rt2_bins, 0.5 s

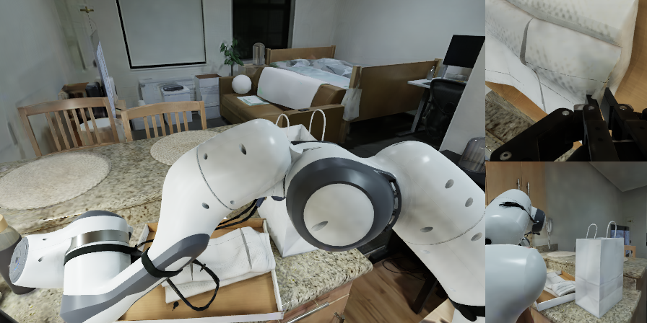R 527 390 63, 26 -64 -72, 28 76 -58, 10. Camera 18 434 649, 76 -43 -49, -49 -87 0

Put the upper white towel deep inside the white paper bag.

0 126 123 143 132 127 129 255
